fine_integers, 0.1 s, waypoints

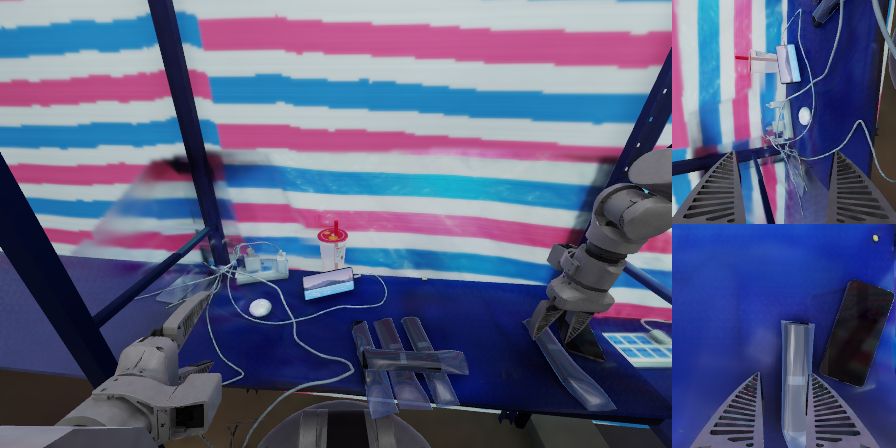R 208 -477 45, 9 -1 -100, -11 -99 0, 59. L 108 260 173, 93 0 -38, -38 3 -93, 119. Base. Camera -241 25 565, 89 0 -45, 0 -100 0
20778,-47681,4485,31326,-1768,1387,5884,10763,25963,17315,-14666,15028,-9828,11912,0,0,0

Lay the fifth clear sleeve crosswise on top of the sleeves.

20975,-49481,4085,31247,-1998,1319,5998,10751,25969,17337,-14663,15021,-9831,11911,-42,-27,4
